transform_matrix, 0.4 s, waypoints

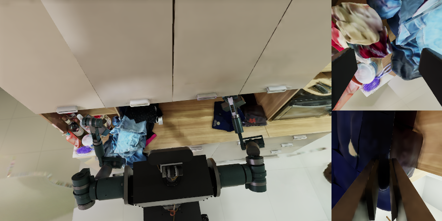R 541 -586 164, 10 -61 -78, 4 -79 62, 9. L 427 412 279, 32 -1 -95, -66 -72 -21, 63. Camera -135 19 1393, 50 -3 -86, -10 -99 -2
right matrix: 0.995 0.037 0.097 0.541 0.089 -0.786 -0.612 -0.586 0.054 0.617 -0.785 0.164; gripper: 0.009
left matrix: 0.683 -0.657 0.319 0.427 -0.690 -0.724 -0.015 0.412 0.241 -0.210 -0.948 0.279; gripper: 0.063

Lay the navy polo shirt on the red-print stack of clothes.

right matrix: 0.996 0.008 0.094 0.541 0.066 -0.768 -0.637 -0.596 0.067 0.640 -0.765 0.172; gripper: 0.000
left matrix: 0.684 -0.656 0.318 0.427 -0.689 -0.725 -0.014 0.412 0.240 -0.210 -0.948 0.279
